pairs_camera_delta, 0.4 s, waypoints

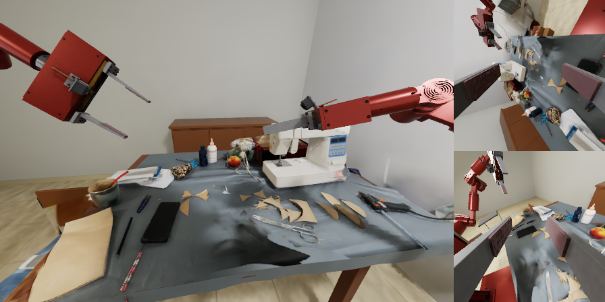R 108 -55 390, -92 17 34, 31 -18 93, 52. L -222 -81 364, 80 53 27, -55 83 0, 94. Base. Camera 426, 0 -92 -38

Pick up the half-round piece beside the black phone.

R: position x=-1 y=-1 z=+1 rotation rx=+0.0 ry=+0.1 rz=+0.1 grip=+1 | L: position x=+0 y=+0 z=+0 rotation rx=+0.0 ry=+0.0 rz=+0.1 | base forward=+4 left=-12 turn_left=-1.2
